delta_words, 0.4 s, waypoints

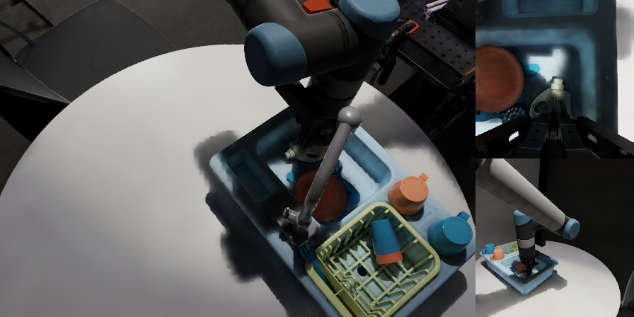R 127 665 383, -14 99 -9, -54 0 84, 1. Camera 753, 0 89 46, 100 0 0

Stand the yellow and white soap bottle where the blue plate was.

R right 4 down 2 near 6 tipaway 0 close 1
